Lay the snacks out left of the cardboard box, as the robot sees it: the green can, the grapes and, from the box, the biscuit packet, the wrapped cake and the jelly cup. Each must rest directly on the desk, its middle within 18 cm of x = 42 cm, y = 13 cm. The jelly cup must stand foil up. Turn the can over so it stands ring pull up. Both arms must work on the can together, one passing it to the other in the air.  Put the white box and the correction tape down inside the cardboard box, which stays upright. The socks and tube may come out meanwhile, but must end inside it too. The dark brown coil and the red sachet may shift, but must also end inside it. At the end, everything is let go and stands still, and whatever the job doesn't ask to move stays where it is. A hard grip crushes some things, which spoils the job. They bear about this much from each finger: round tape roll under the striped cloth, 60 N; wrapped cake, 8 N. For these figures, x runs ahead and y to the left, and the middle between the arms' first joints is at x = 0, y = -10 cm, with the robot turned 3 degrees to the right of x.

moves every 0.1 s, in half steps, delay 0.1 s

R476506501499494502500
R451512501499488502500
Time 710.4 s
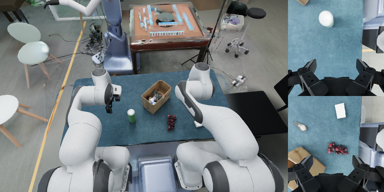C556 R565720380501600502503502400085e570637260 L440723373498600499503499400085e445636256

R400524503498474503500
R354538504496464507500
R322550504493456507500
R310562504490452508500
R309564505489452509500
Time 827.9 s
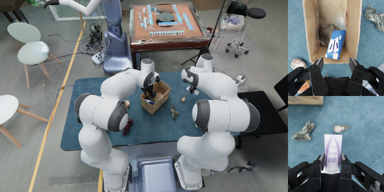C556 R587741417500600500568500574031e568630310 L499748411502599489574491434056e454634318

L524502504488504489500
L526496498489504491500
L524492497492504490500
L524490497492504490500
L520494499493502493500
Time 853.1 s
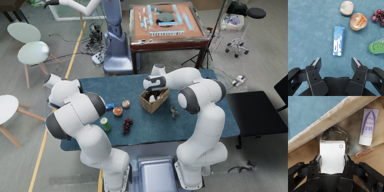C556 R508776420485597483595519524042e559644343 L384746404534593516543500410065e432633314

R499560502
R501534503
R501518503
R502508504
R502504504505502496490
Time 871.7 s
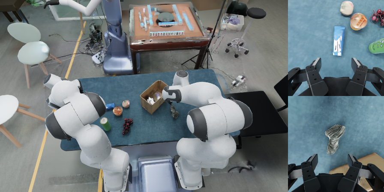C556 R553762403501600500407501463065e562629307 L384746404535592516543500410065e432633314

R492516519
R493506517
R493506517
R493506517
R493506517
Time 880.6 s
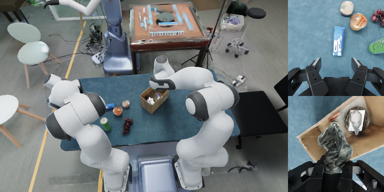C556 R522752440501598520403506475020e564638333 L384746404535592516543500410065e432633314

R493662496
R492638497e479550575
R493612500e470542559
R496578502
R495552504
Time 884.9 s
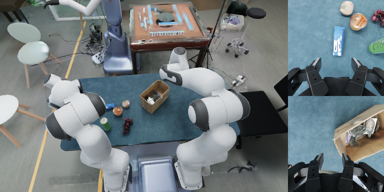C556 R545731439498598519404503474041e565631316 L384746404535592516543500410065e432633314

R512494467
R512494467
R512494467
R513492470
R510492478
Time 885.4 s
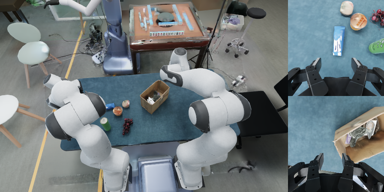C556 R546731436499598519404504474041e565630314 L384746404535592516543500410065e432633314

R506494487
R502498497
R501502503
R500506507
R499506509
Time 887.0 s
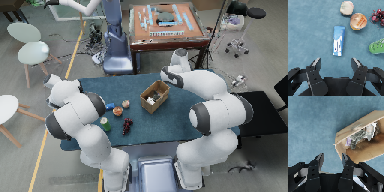C556 R547731434499598519403504474041e565630312 L384746404535592516543500410065e432633314

hold
hold
hold
hold
hold
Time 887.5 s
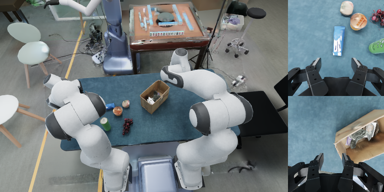C556 R547730435499598519403504474041e565630312 L384746404535592516543500410065e432633314

hold
hold
hold
hold
hold
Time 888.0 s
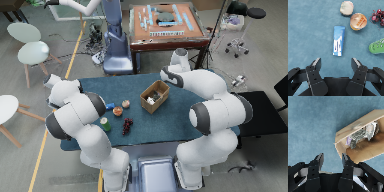C556 R547730435499598519403504474041e565630312 L384746404535592516543500410065e432633314

hold
hold
hold
hold
hold
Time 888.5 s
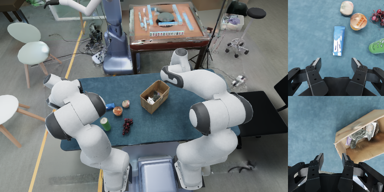C556 R547730435499598519403504474041e565630312 L384746404535592516543500410065e432633314

done
